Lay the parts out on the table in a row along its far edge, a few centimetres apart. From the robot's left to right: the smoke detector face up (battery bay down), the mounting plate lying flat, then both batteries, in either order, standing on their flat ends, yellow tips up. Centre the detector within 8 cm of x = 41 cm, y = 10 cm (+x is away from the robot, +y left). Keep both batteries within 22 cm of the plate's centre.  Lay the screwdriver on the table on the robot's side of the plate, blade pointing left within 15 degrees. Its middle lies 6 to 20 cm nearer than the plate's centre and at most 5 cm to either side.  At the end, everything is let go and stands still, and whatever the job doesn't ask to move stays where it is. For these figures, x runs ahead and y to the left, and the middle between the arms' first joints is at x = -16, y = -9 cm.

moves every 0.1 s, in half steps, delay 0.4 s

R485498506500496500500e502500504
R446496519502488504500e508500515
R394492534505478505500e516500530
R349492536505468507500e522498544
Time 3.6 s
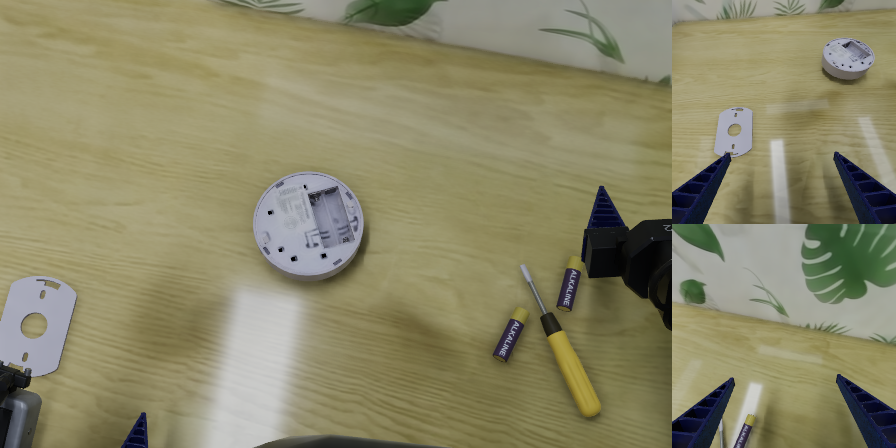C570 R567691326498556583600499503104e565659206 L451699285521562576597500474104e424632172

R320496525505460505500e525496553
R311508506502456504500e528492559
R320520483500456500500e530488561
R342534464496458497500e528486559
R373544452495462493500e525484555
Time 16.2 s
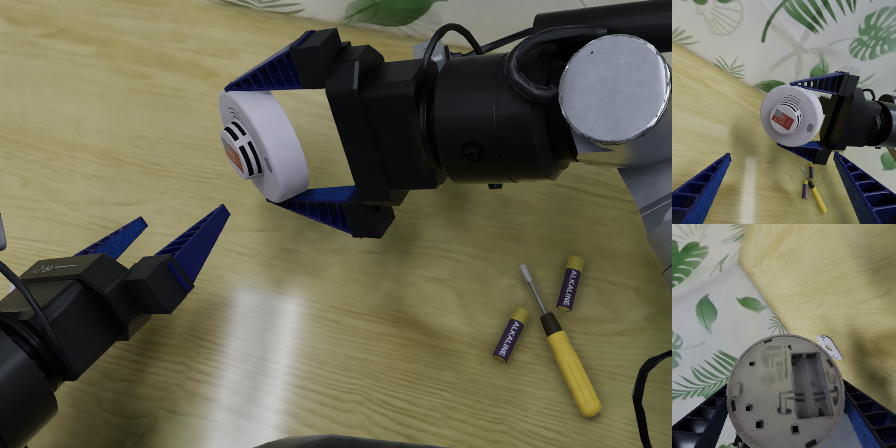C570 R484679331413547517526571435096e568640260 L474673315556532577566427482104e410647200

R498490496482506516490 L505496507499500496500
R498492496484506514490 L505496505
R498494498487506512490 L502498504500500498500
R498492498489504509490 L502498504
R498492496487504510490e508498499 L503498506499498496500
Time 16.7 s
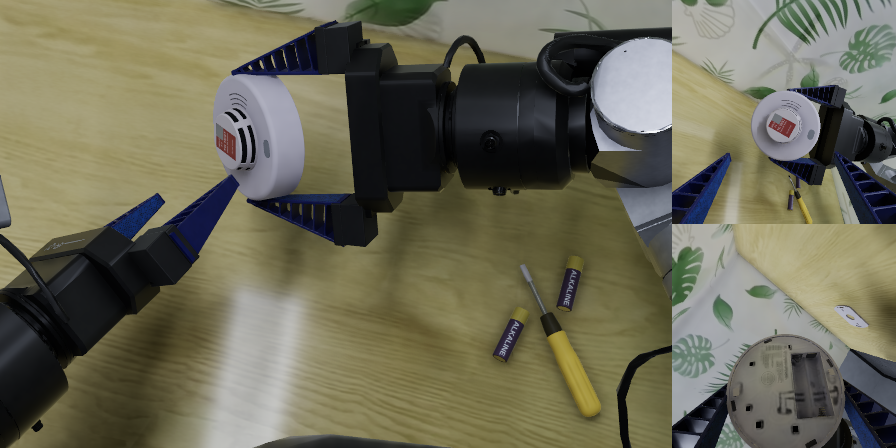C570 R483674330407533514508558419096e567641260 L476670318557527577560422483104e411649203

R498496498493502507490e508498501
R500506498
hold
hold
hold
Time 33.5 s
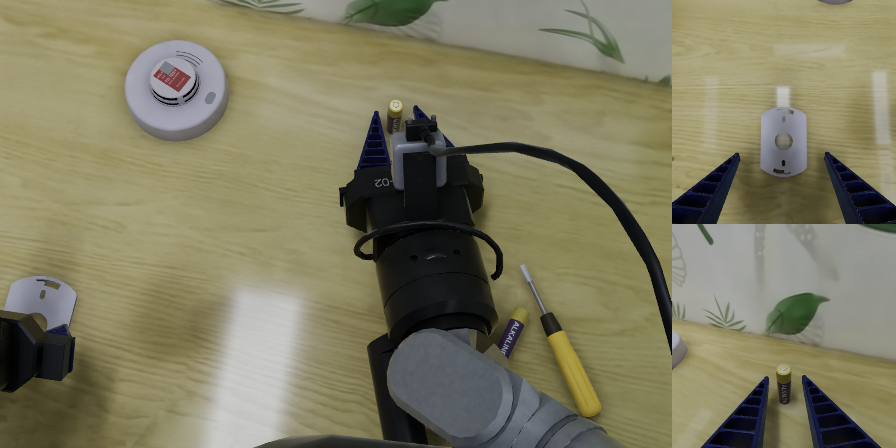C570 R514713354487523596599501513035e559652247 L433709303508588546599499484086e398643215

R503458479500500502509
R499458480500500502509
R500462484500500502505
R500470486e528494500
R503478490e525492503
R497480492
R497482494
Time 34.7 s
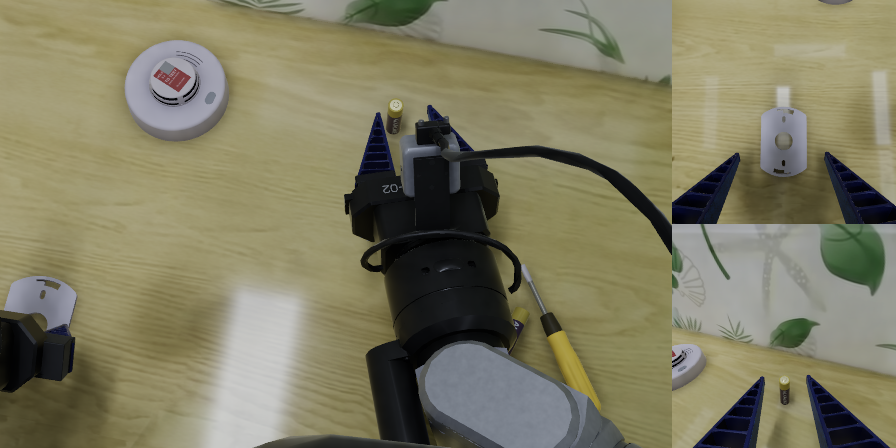C570 R515700347486523596599501514044e571652242 L433709303508588546599499484086e398643215

R502496498
hold
hold
hold
hold
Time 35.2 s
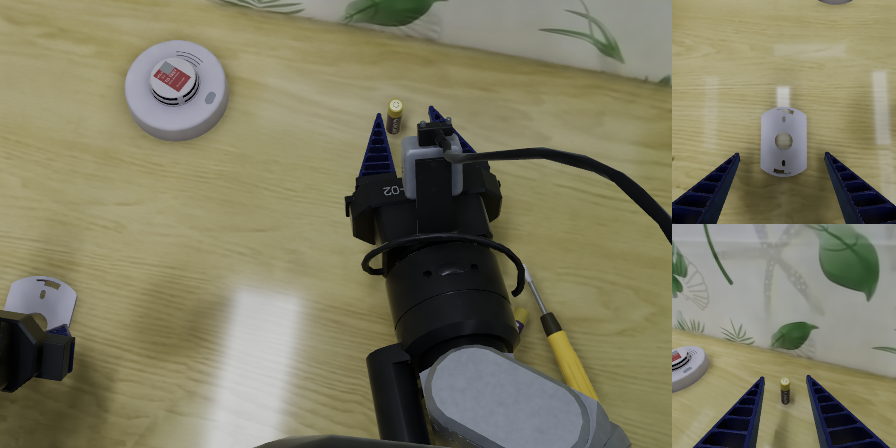C570 R515698346486523596599501514044e573652242 L433709303508588546599499484086e398643215

L500518502508502499500
L503538506518502498500
L503556496516500496500
L504558498512502496500
L500544498
L499528496
L502512500500498500460
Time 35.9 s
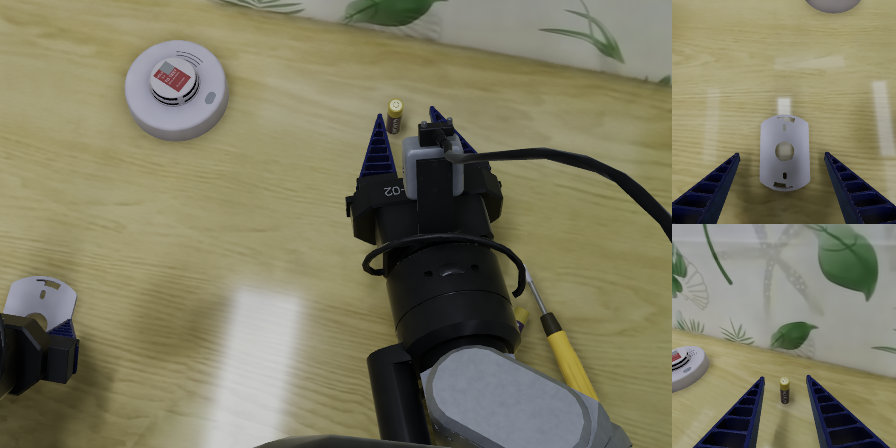C570 R515698346486523596599501514044e573652241 L434713305510583555599500483086e400643211

L502504502500500500460
L502502500500500498460
L500500498500500500460
L499502496498500500460
L499502496498500500460
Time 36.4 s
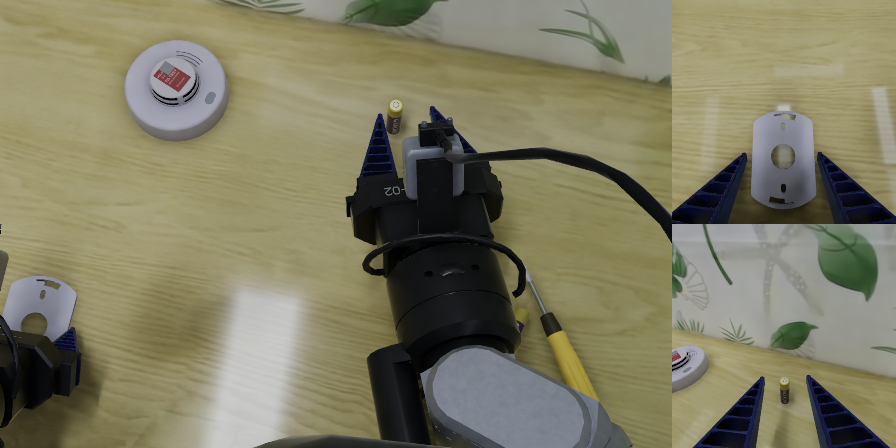C570 R515698346486523596599501514044e573652241 L434720306511581558598500482066e403645208

L502478498
L500456498
L499442504
L500442502
L500464502
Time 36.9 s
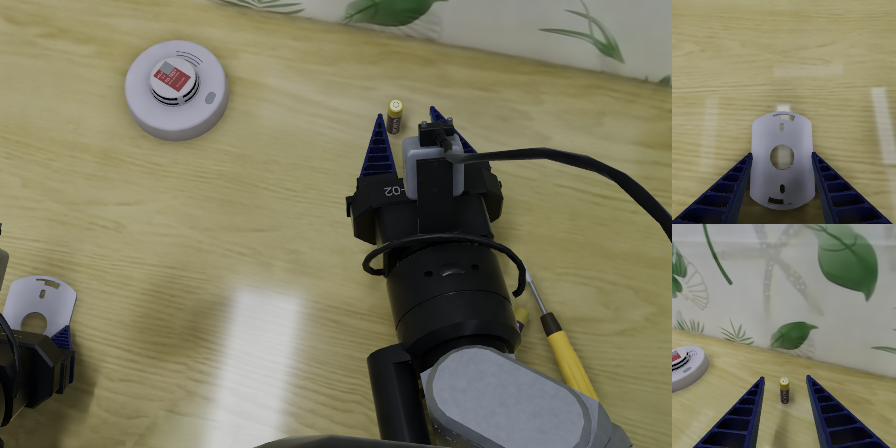C570 R515698346486523596599501514044e573652241 L434720305511581557598499482060e403645208

L501486504
hold
hold
hold
hold
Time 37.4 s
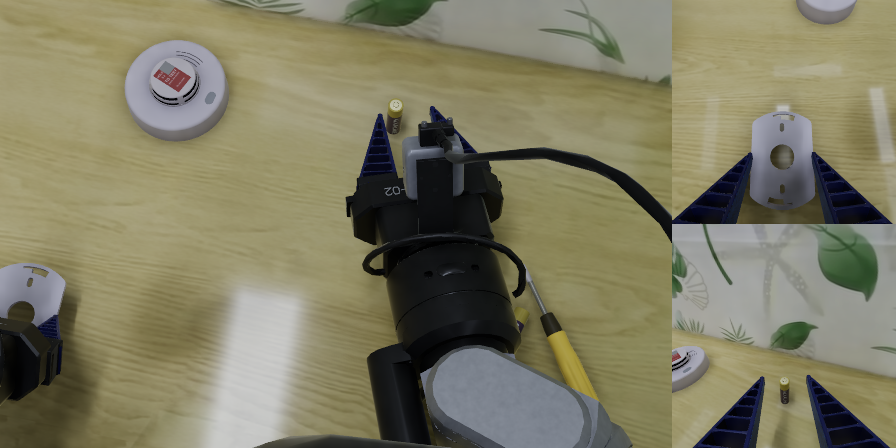C570 R515698346486523596599501514044e574652241 L434710305511581557598499482060e400643209

R508496499496502501500 L514496514
R516492498492504501500 L527494525
R524486497490506501500 L545492538
R528482496486506500500 L552492546
R528478498486506500500 L559490549
R528476500486506502500 L559494549
R532482498484508500500 L559496549
R534482500484508500500 L559498547
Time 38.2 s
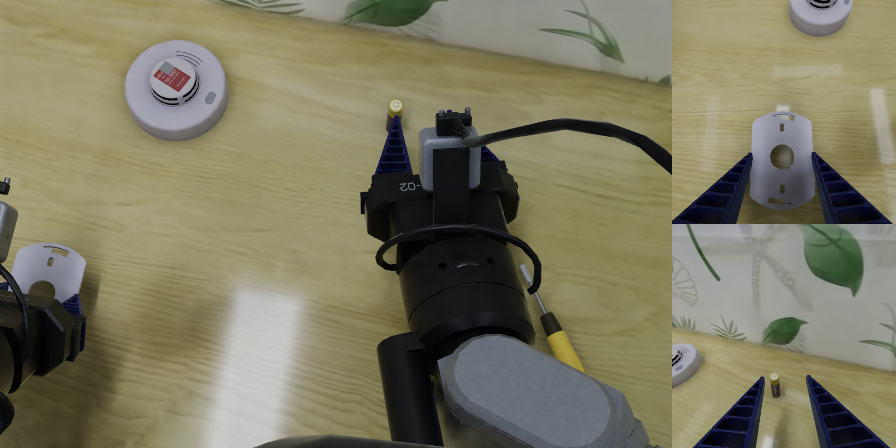C570 R520697345490531595600502510044e577650242 L440708311510581557598500483060e403647215

R518484502492504501500 L538500529
R520486501492504499500 L538502531
R528492496486506500500 L546504540
R536486499486508500500 L559502549
R522490501490504501500 L536504530
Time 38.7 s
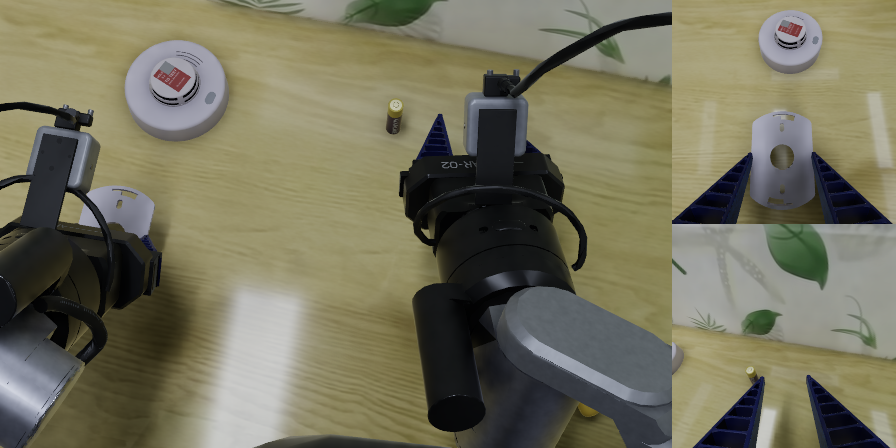C570 R528694344496545589600503503044e584646245 L454707323511581558598499482060e413654230

R520490501490504501500 L538504529
R530492498486508500500 L548506540
R534488500486508498500 L561502549
R520490501492504499500 L536502530
R520494501492504501500 L536506530500498500490
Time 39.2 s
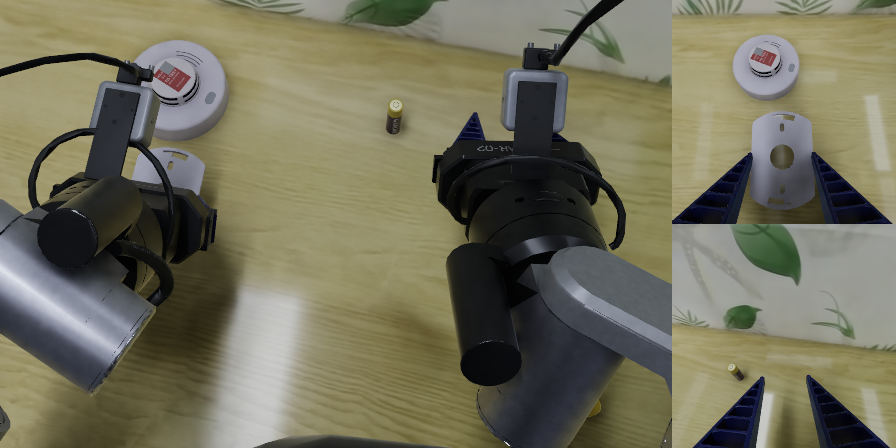C570 R536693342501555583600503497044e588642247 L464707332511581557598499482060e422656240

R526500499486506500500 L548510540
R533496502486508500500 L563506548
R521496503494504499500 L536506532e514482543
R515498504496502499500 L536510530e512480543
R512500500494502499500 L541516539
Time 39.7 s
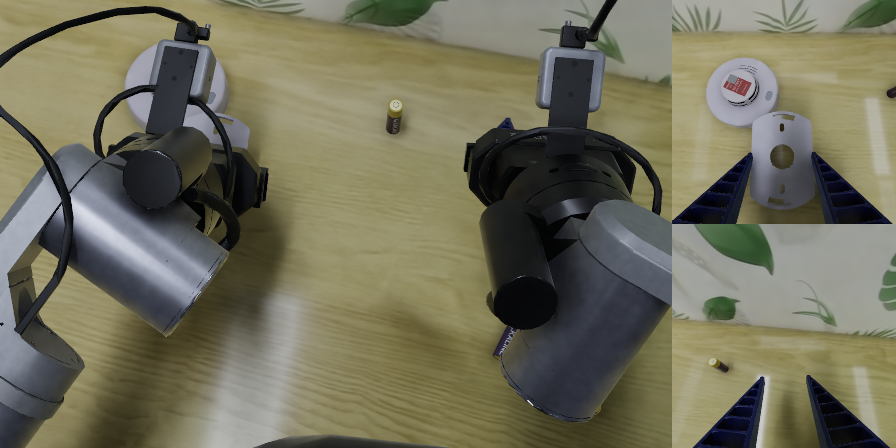C570 R543693341505566575600502491044e590638250 L475708341510581557599499484060e431656250

R516498502496504499500 L558516545
R508498503 L534512528
R502498504 L525522521e516480530
R501498504 L530538526e525474535
L519538520
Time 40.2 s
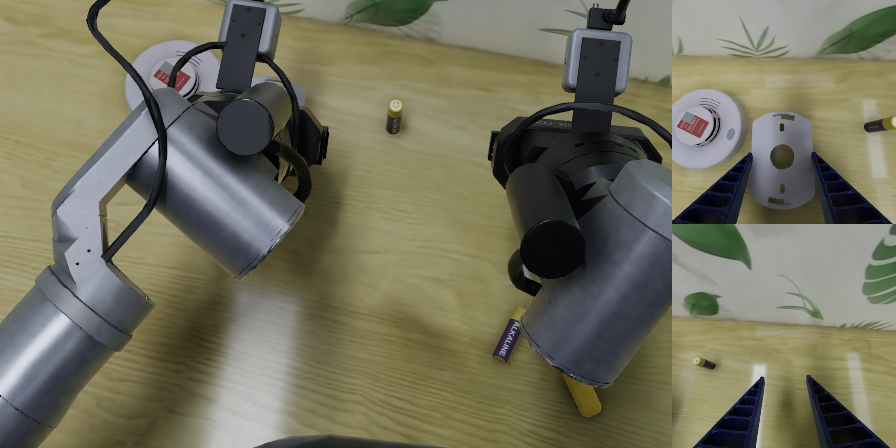C570 R547693341508571570599500488044e591636252 L487711352510581558599499484060e440651261

L506536503
L500524498
L502512500
L504504501500500500524e491492511
L504502499500500500524e491492511
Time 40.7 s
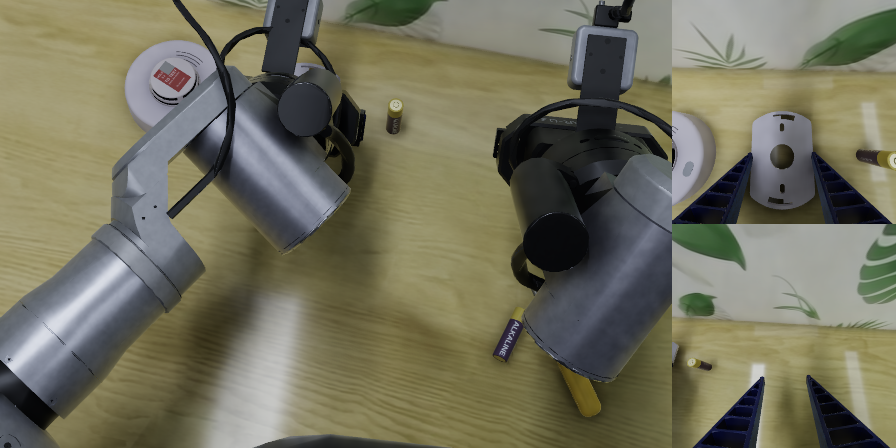C570 R548693341509571570599500487044e592635252 L493718357510581558599499484060e447647268

L498500500502502502520
hold
hold
hold
hold
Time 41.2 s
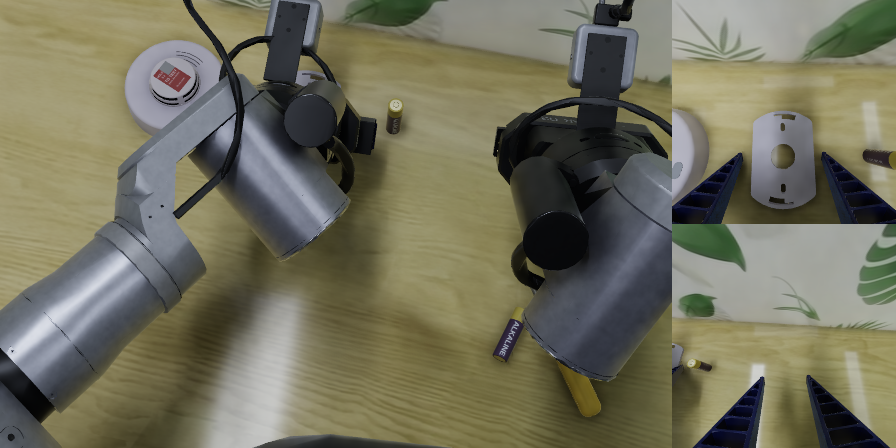C570 R548693341509571570599500487044e591635252 L494720357510581557599499484081e447646270

L499484496
L499468492
L501454490
L501454490
L499460492e475490509
L499468494e477488511
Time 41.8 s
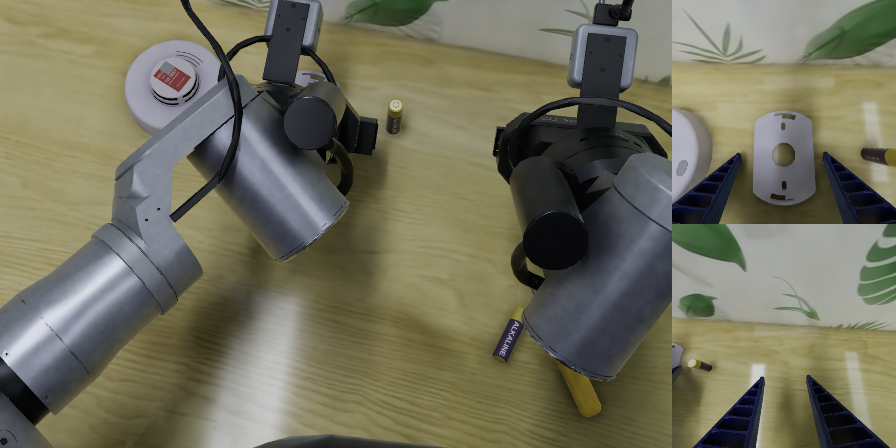C570 R548693341509571570599500487044e591635252 L493718357510581558599500483083e445646269

L500472498
L505478495
L501482496
L502486498
L500488498
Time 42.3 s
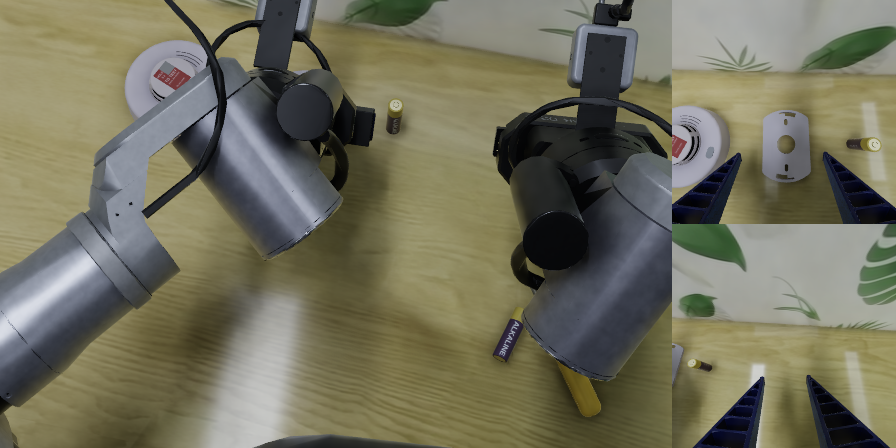C570 R548693341509571570599500487044e591635252 L493709354510581558599499484083e440645270

L498488498
L498486498
L500488498e491490509
L500492498e491490509
L500494502
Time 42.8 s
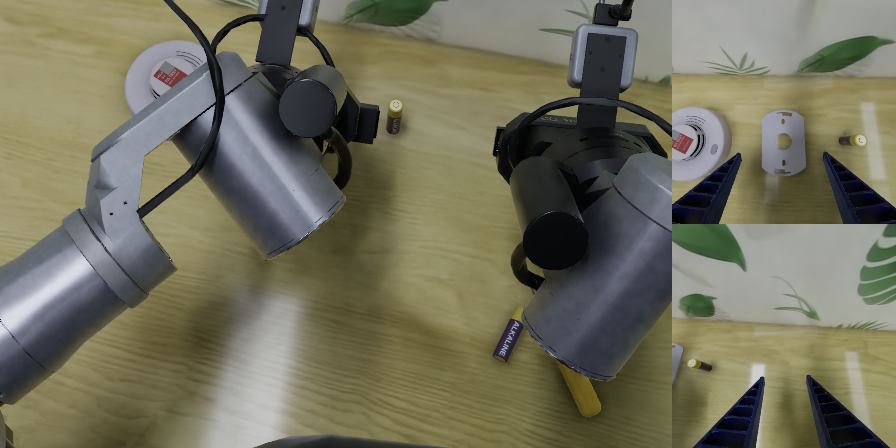C570 R548693341509571570599500487044e591635252 L493705353510581558599499483083e439645271

hold
hold
hold
hold
R499502496e502502498
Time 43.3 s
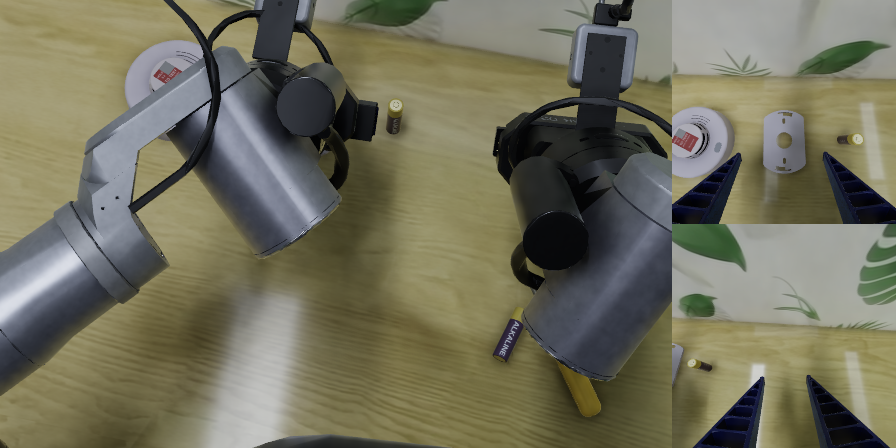C570 R548693341509571570599500487044e591636251 L493703353510581558599499484083e437644272

R494508487496496501500e501508490
R488518471492492501500e499518478
R482524456488488502500e496528468
R481528446486484502500e495534458
R482530440486482502500e493538448
R485530433484482502500e492540441
R487528429484480504500e489540433
R495524430488480504500e488536427
R503522427490482503500e488534421
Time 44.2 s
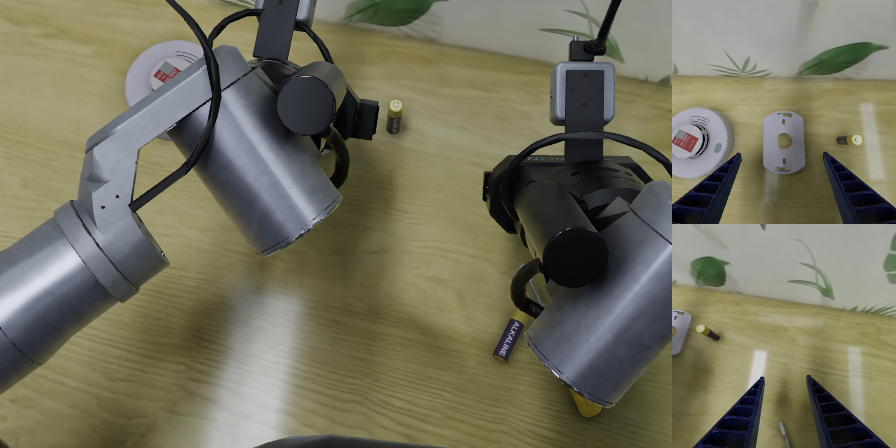C570 R544697332501577564600499499044e590641244 L493703353510581558599499483083e437643272

R509518428490482501500e484528421
R517516431492482501500e482524422
R522512435494484501500e482518422
R528512436494488499500e481512428
R527508442496490499500e481508434
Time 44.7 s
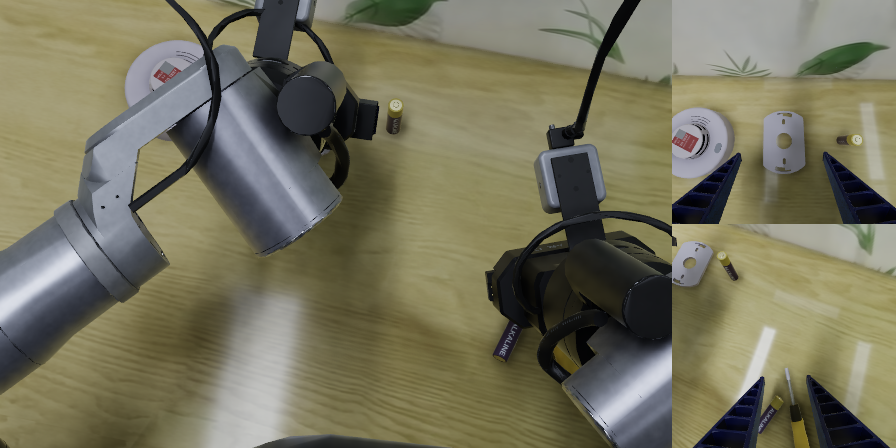C570 R543704314489584554598501519044e587650227 L493703353510581558599499483083e437643272

R528508448496490499500e484504442
R525506456498492496500e486502453
R520504469498496496500e489500465
R512502480e493500479
R505500491e496500488
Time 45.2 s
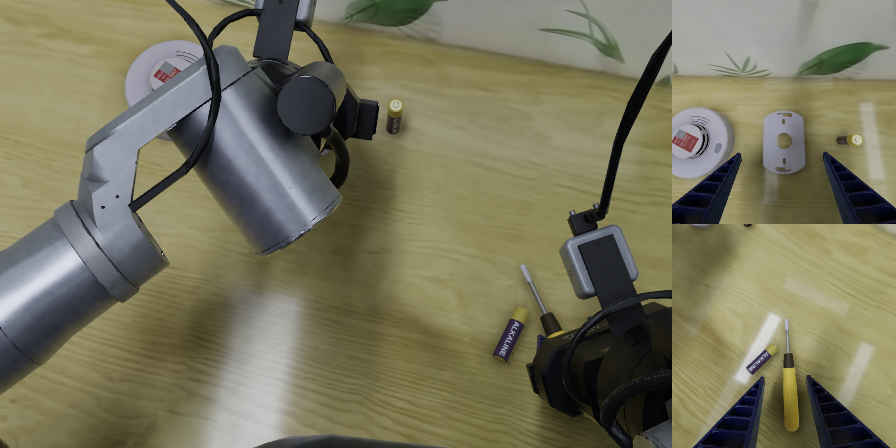C570 R548707299482586548594501533044e583654209 L493703353510581558599499483083e437643272

R501500496
hold
hold
hold
hold
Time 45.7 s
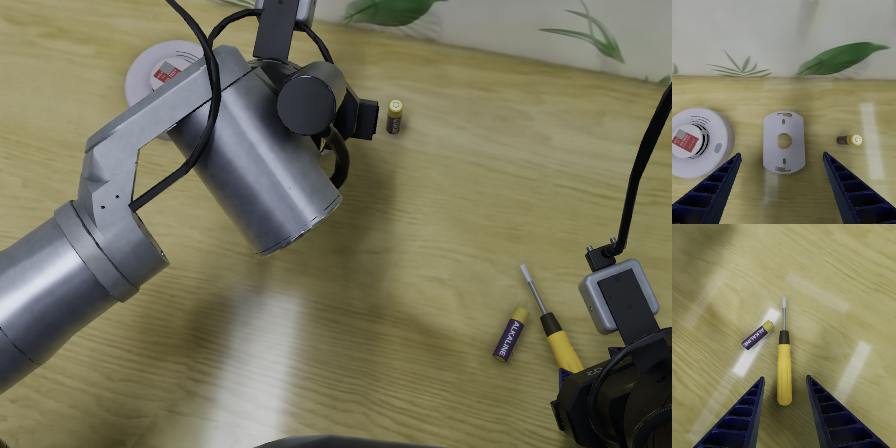C570 R552707293483587546593500536044e580655203 L493703353510581558599499483083e437643272

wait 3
R498520502
R497538504500504500500
R496554502
R495556505
R499544504
R498528502
R499510504500502500460
R498502502500502500460
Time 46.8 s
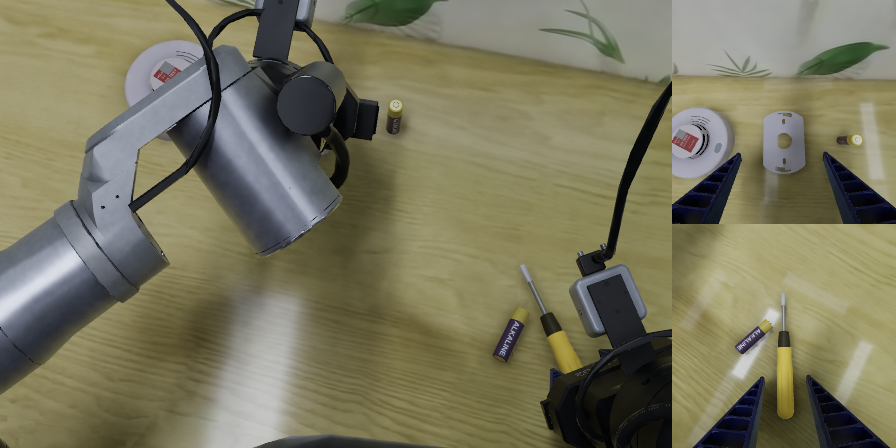C570 R551715295483587547594500534044e578655202 L493703353510581558599499483083e437643272

R498500502500500500471
R498500502500500500480
R498500502502500500480
R500500502502500500480
R500478500
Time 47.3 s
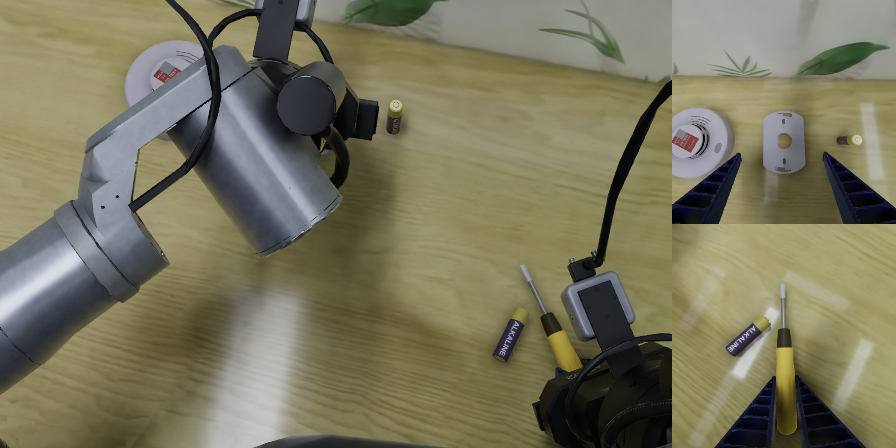C570 R551720295484587546594500533020e577656202 L493703353510581558599499483083e437643272

R500456500
R501442504
R501442506
R501464506
R501486506
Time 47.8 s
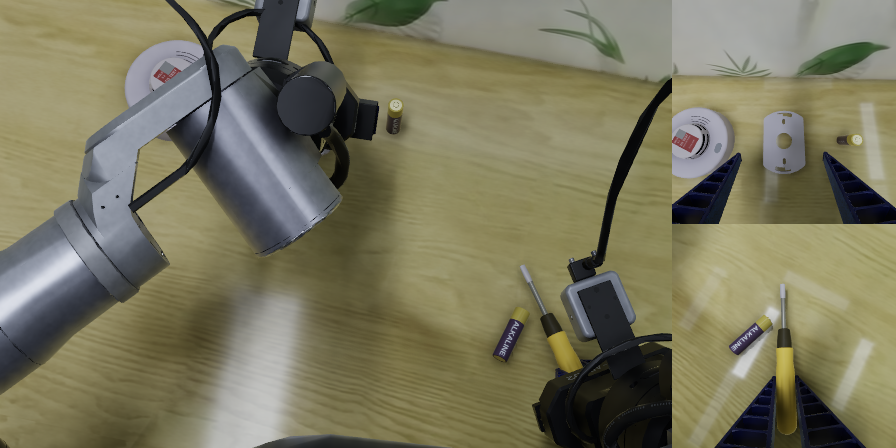C570 R551717294484587546594500534020e577656202 L493703353510581558599499483083e437643272

hold
hold
hold
R489496507500494500490 L496496499500500500521
R477494511500488500490 L490492499500500500521
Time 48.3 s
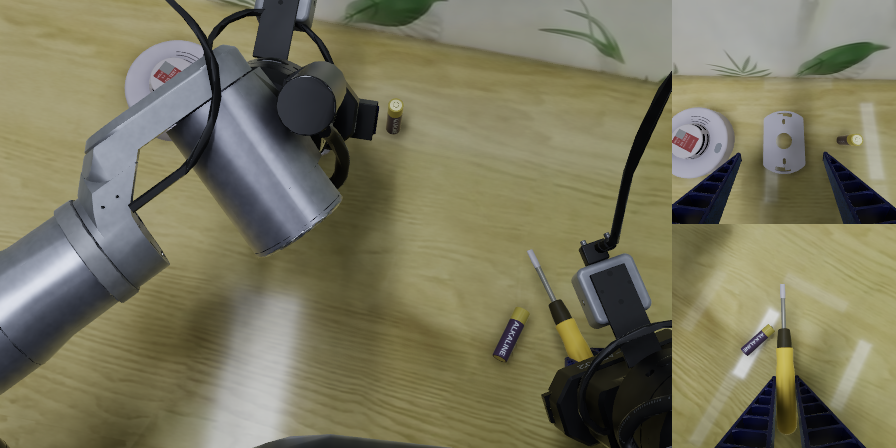C570 R551709295484587546594500534020e579656204 L493703353510581558599499483083e437643272

R458492520500476500490 L480480499500500500511
R443490526500466500490 L469474496
R435490531500462500490 L459466497
R435496529500462498490 L455462496
R462500519500478498490 L471474498
R460502517500478500490 L471476498
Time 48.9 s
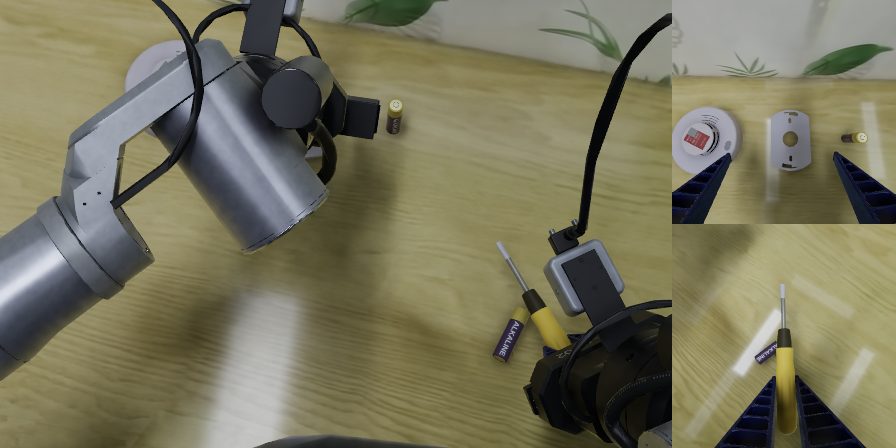C570 R544707298477587544589500545020e579656209 L490701353510581558599500484103e434643272

R445506523500468500490 L457472496
R458502520500478500490 L464478501
R460504519500478500490 L467478496
R443506524498468500490 L457472494
R458504518500478500490 L464478499
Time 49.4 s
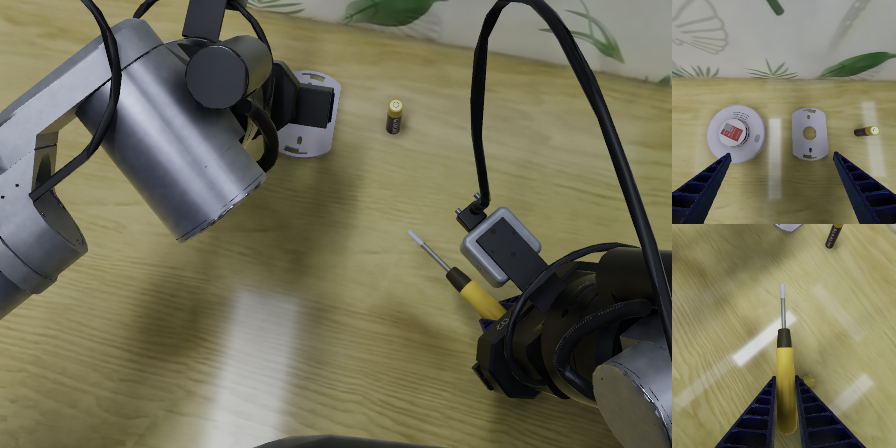C570 R531706304466587536573500568020e579655223 L480693352510581558599499483103e426641271

R460504519500478498490 L467482496
R447508523500468498490 L455478494
R458502520500478500490 L462484499
R462510517498478500490e490480548 L473488497
R447516523500468500490e480472563 L469488496
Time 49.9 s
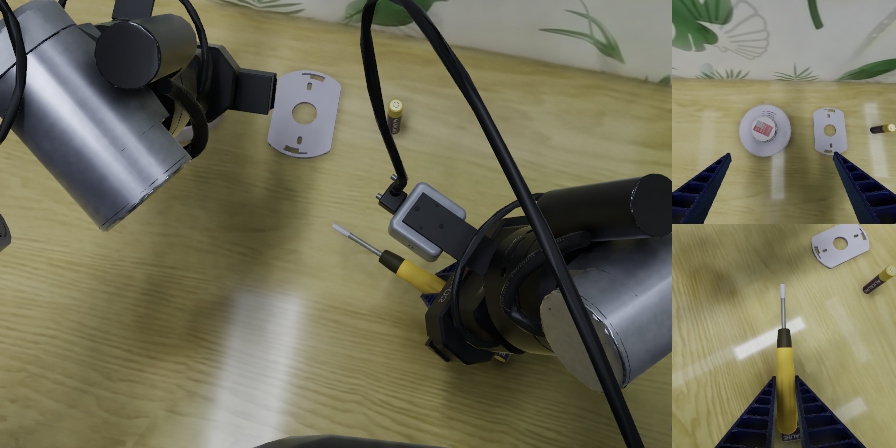C570 R519707309459587528556500583020e576653236 L470687352510581558599499484103e417638269

R464510521502478498490 L474488501
R462516517500480498490 L486494500
R448522521498470500490 L490496497e495506491
R460514515498478500490 L490496499e497506492
R479526513500488498490e488474534
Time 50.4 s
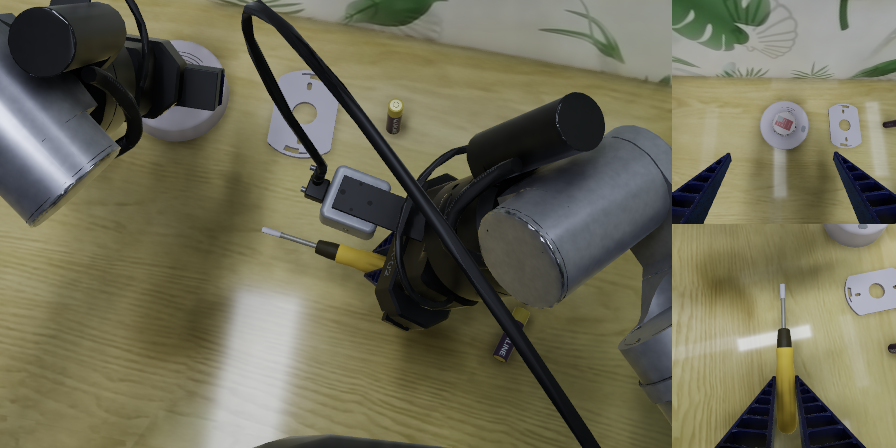C570 R507708315453587517534500594020e571648249 L461684351510581558599500484103e410636267

R477538511500486498490e484472534
R493542507499490496490
R498538500
R502526498
R500514498e511488511
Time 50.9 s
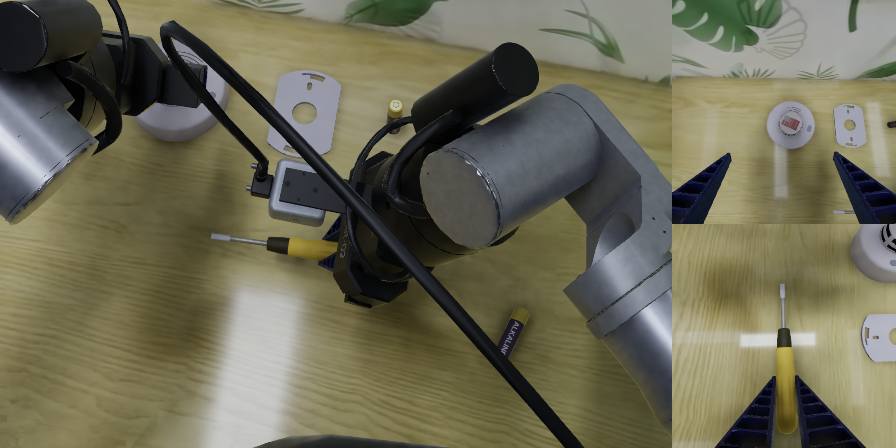C570 R497713319451587508516500599020e564643258 L458683351510581558599500484103e409636266

R500506498500500500520e513488510
R506504501502500498520
R500502500500500500517
R502504498
R502504498
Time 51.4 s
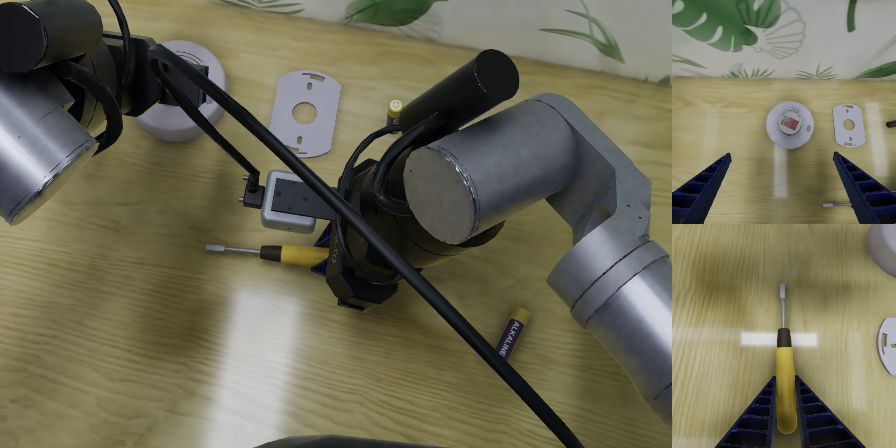C570 R496719319451587506513500599021e562640262 L459683351510581558599499484103e409636266

hold
hold
R504484498
R506466497
R510454501
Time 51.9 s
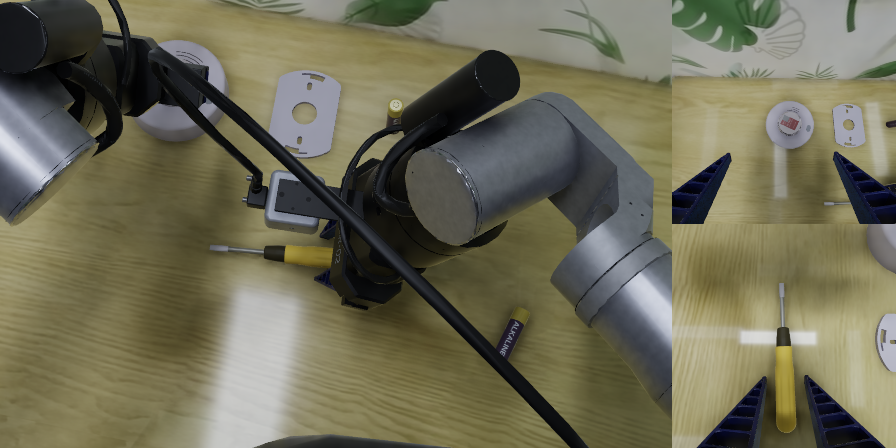C570 R497719319451587507513500599040e563640262 L459683351510581558599499484103e409636266

R508454501
R506460503e528480511
R504466503e524480513
R506474503
R504478499
R502482502
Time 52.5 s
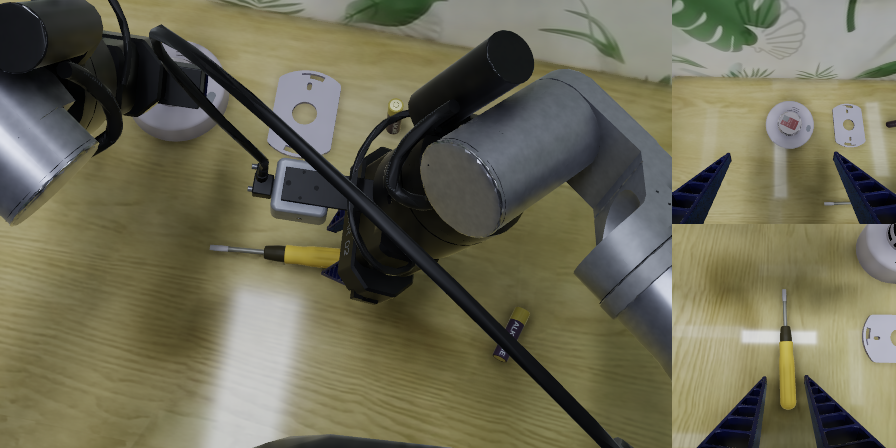C570 R498711319451587506514501599040e567639262 L459683351510581558599499484103e409636266

R502484504
R502486502
R502486502
R502486502
R502486504
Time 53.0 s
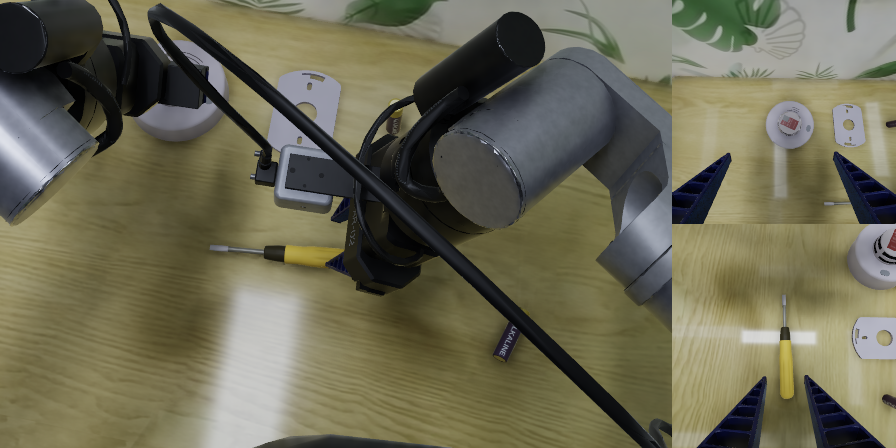C570 R499706319451587506513500599040e571636264 L459683351510581558599499484103e409636266

R502490504
R502494502
hold
hold
hold
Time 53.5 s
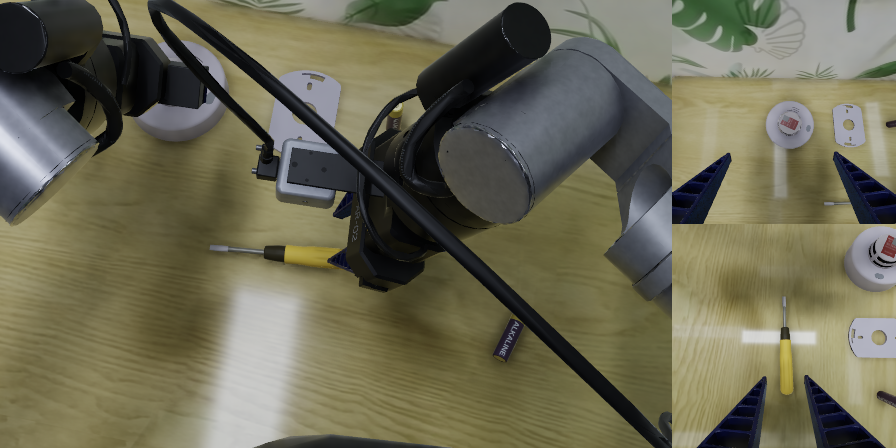C570 R500703319451587506513500599040e572635264 L459683351510581558599499484103e409636266

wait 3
R502500502500502500500e500500500
R508504501496508499500e498498502
R516508502489516495500e498498502
R527512503485524494500e497496504
R531510504481530494500e497496504
R538514501477536491500e497496504
